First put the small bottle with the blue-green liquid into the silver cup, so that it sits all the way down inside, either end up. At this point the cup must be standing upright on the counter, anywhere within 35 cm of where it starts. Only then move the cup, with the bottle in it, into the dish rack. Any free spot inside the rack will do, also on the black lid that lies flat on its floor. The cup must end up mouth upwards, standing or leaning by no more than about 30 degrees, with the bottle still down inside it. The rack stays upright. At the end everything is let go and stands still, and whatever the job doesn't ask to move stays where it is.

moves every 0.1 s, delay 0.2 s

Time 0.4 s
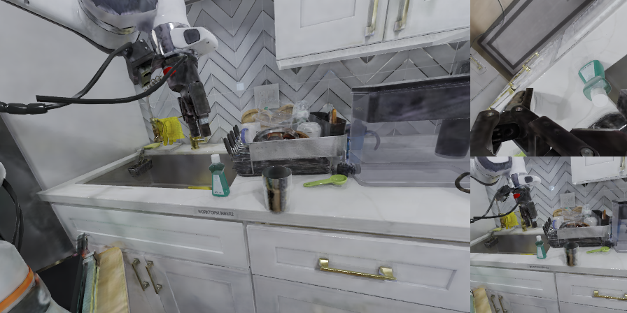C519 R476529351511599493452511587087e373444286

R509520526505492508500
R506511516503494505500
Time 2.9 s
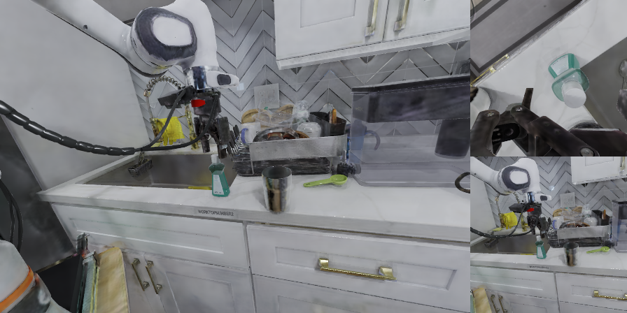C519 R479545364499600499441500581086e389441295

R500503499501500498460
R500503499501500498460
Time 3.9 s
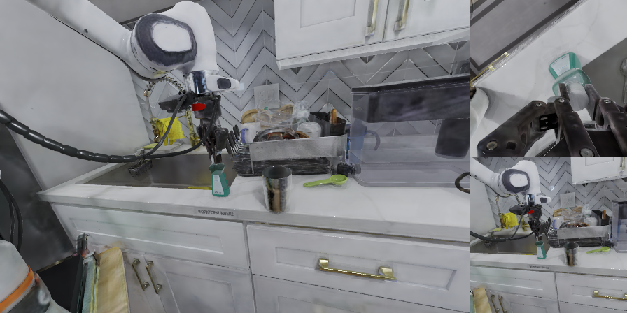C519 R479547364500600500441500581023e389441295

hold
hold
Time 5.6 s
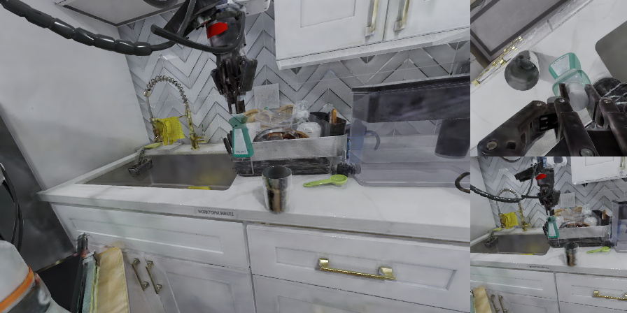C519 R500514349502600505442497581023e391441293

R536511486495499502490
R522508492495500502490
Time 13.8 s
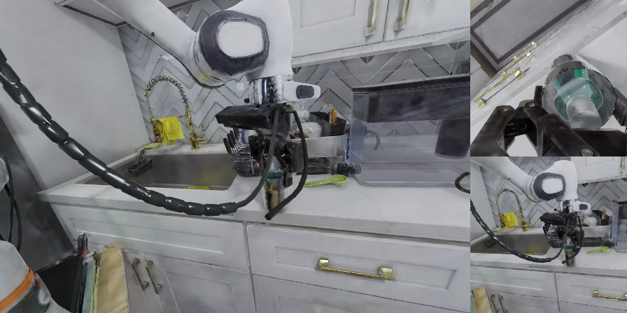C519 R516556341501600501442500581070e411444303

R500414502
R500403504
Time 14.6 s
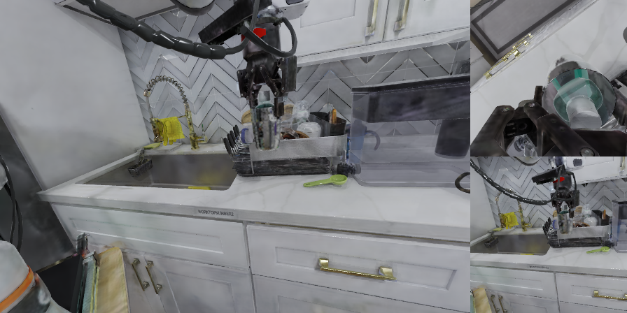C519 R513517350502600503440499580070e402442300

R496495590497502502490
R497497588497502502490
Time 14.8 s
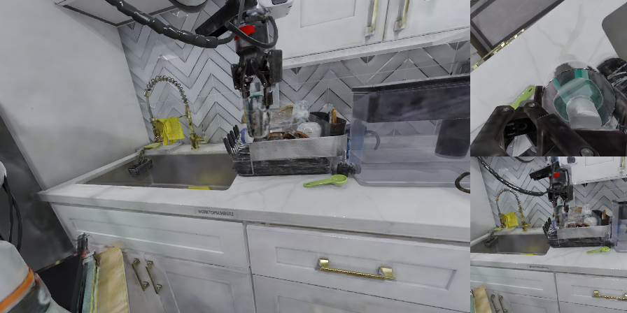C519 R510513363502600503440499580070e404442303

R498495585497502502490
R499494583497502502490
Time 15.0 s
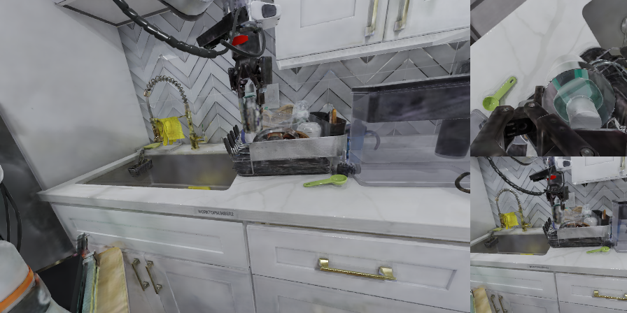C519 R508513376501600502440499580070e408444307

R500498572497502501490
R502504561497502500490
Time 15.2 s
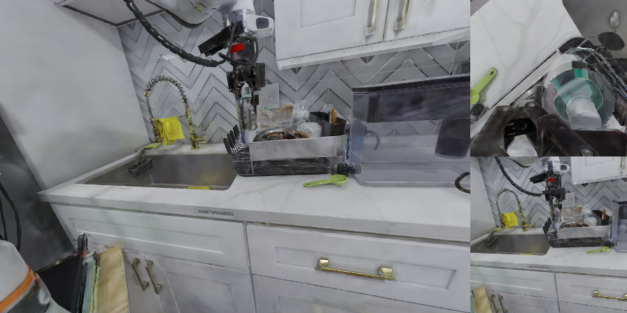C519 R506514389500600503440498580070e412446312

R505510540497503500490
R508513524496503499490
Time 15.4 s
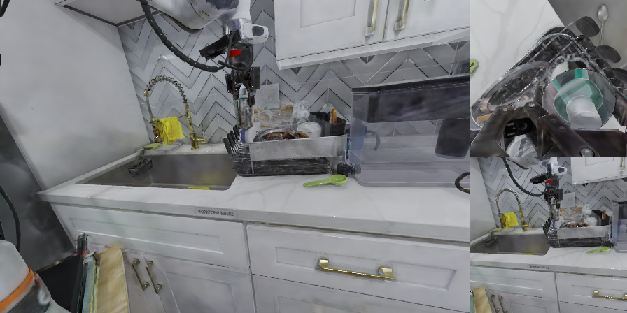C519 R504515400499600503440497580070e416448317

R510507511496502499490
R510500505497502498490
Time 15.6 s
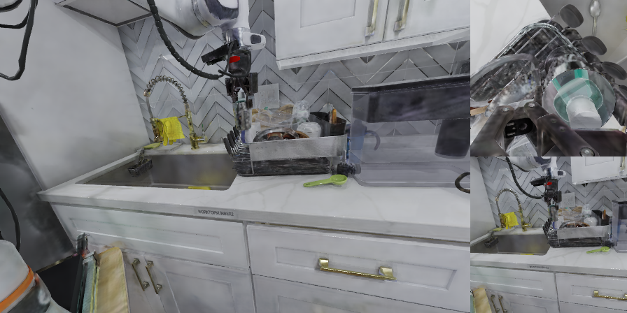C519 R503517406498600503440496580070e419450320

R509495504497502497490
R508492503498502497490
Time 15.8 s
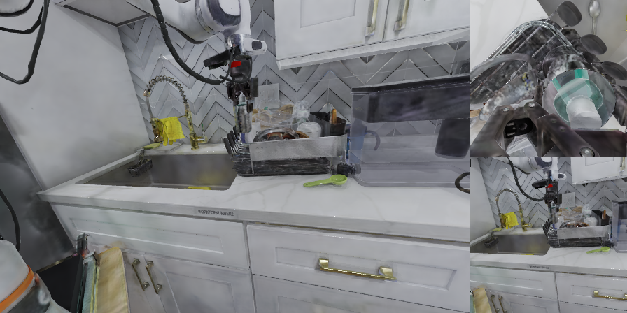C519 R503520407497600502440496580070e420451322

R508492503498502497490
R507493502497501497490
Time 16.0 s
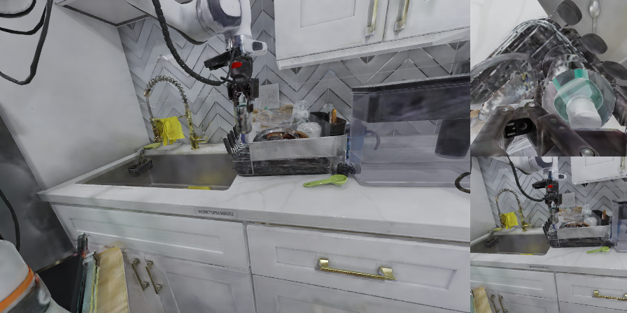C519 R504520408497600502440496580070e421451322

R506495502497501498490
R502497502
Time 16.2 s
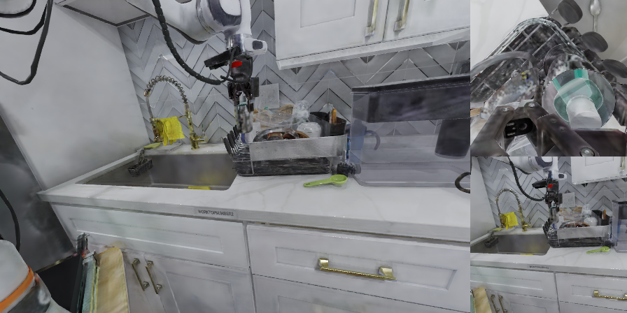C519 R504519408498600502441497581070e421451322

R500499502
hold
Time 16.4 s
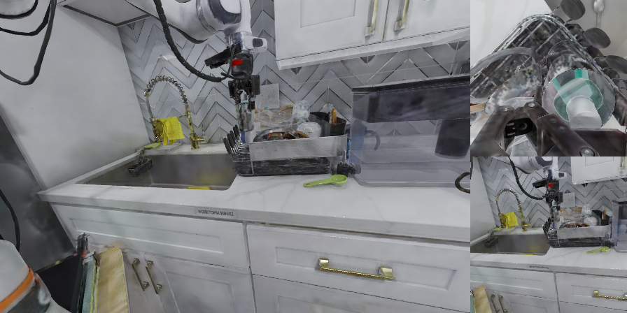C519 R505518408500600501441499581070e421452323

hold
hold
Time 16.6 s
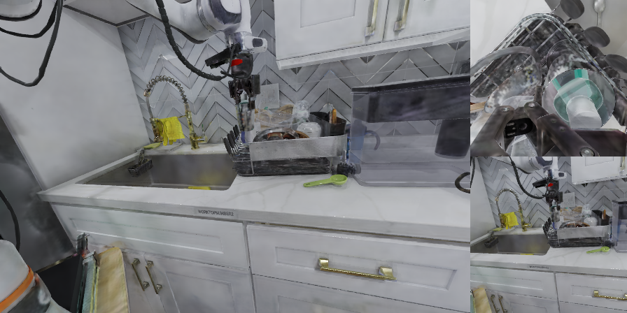C519 R506518408500600500442500581070e422452323

hold
hold
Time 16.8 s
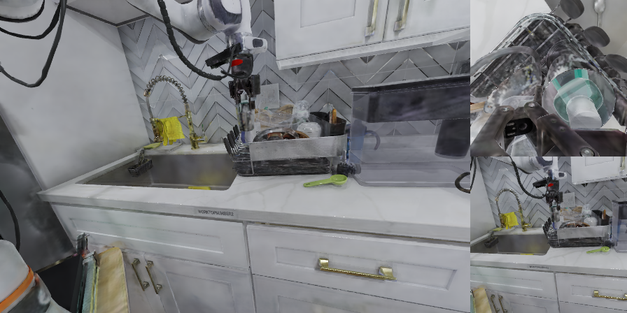C519 R506518409500600500442500581070e422453324

hold
R502502500
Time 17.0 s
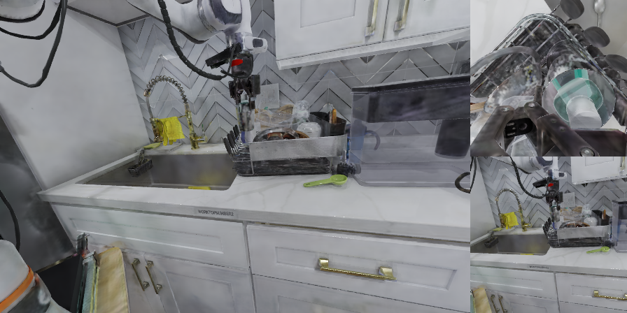C519 R506518409500600500442500581070e422453324

R504503501
R504510501
R504517501
R504527501
R504535501
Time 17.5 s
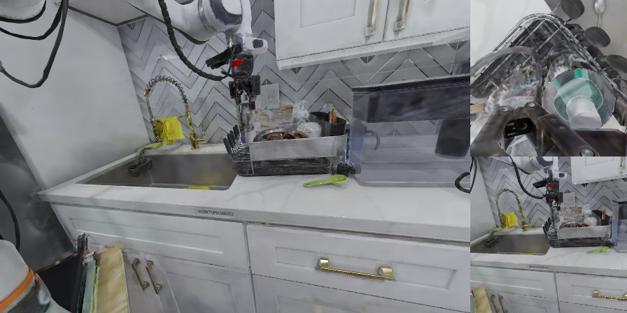C519 R506519409499600499442500581070e422453324

R504540501
R503541500
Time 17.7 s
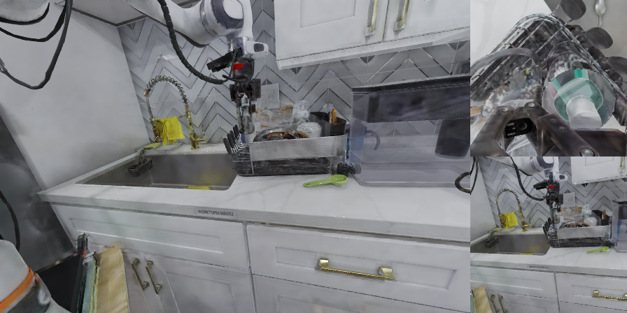C519 R506523409498600499442500581070e423453325

R502535499
R502529498502500498490
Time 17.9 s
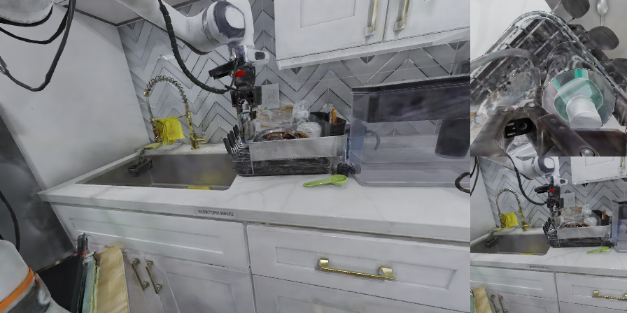C519 R506528409498600498441500581070e424454325

R502521498502500498490
R502515498502500498490
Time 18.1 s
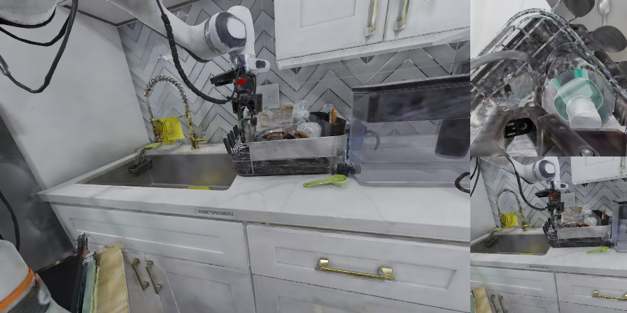C519 R506534409498600498441500581070e424454326

R502510498502501498490
R502508498502501498490
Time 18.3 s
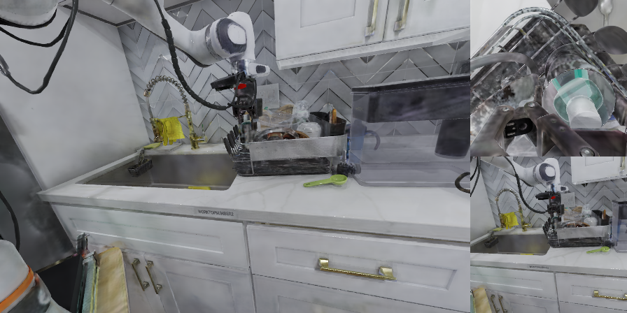C519 R506537409498600498441500581070e424455326

R503506498502501498490
R503505498502500498490
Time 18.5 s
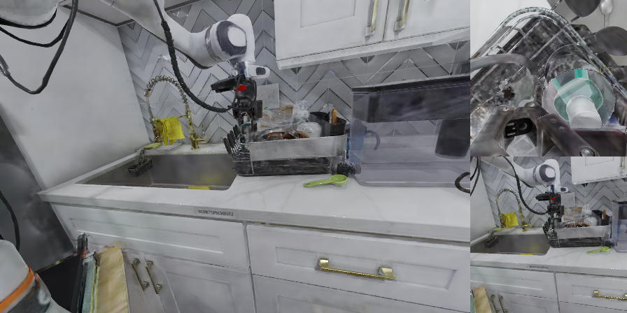C519 R506538409498600498441500581070e424455326

R503504498502500498518
R503504498502500498518
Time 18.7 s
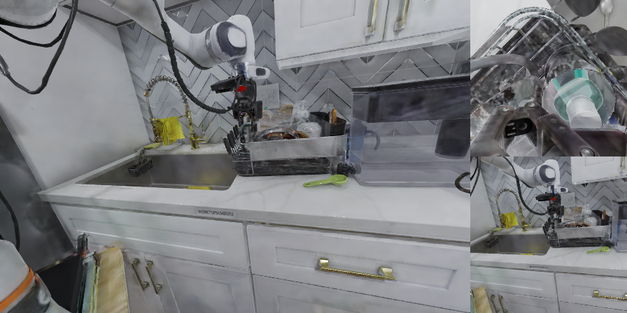C519 R506538409498600498441500581070e424455326

R502504498502500498518
R502504497502500498511
